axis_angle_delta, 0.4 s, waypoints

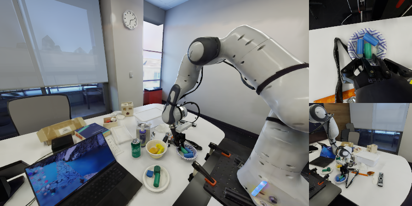R 393 -101 34, -47 -1 -88, 11 99 -7, 33. Camera 87 492 612, 67 -65 -34, -69 -73 3

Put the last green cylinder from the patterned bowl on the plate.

position: -1.1 -0.3 0.9; rotation: -0.08 0.21 0.97 0.1; gripper: 0.0
